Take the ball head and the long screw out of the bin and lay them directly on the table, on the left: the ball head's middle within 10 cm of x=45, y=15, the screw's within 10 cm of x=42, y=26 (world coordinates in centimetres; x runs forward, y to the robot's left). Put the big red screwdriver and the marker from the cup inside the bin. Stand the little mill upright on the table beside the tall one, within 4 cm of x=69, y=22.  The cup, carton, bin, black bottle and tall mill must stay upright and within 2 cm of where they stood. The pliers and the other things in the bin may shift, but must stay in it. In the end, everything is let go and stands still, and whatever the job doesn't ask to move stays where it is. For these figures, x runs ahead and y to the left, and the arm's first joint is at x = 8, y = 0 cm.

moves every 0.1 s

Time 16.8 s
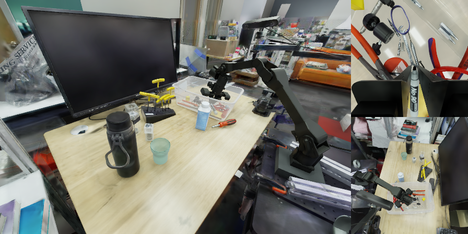C534 R562608454477597509596521516020

R500500500500500500518
hold
hold
hold
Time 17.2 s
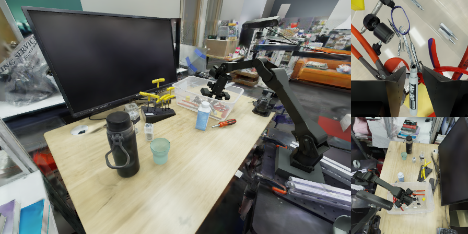C534 R562608455477597510596521516027

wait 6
R501494500
R503489499
R503478499501499500500
R504469500503497500500
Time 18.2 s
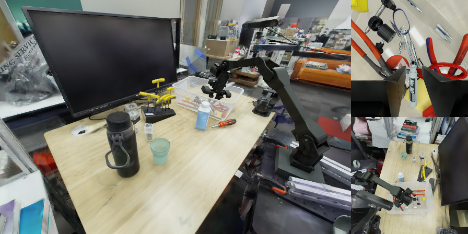C534 R563603454477597510596521516027

R497472505508490501515
R490479509512484502515
R482486512518477503507
R476488513522472503500
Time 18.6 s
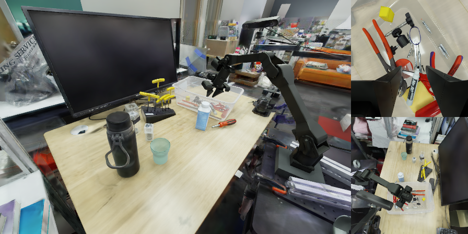C534 R558595458470593521588518543041

R475490514523471502500
R477493514522473501500
R479499512518480501500
R482505511514486500500
